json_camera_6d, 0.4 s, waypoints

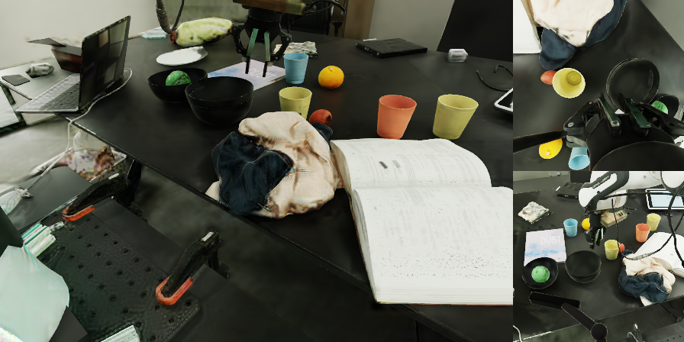R -1 -242 761, -15 81 57, -98 -19 1, 38. Camera 378, -2 -81 -59
{"arm": {"position": [-0.001, -0.242, 0.761], "rotation": [-0.116, 0.553, -0.825, -0.981, -0.192, 0.009], "gripper": 0.038}}

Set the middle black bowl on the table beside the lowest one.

{"arm": {"position": [-0.012, -0.203, 0.783], "rotation": [-0.113, 0.584, -0.804, -0.980, -0.198, -0.006], "gripper": 0.037}}
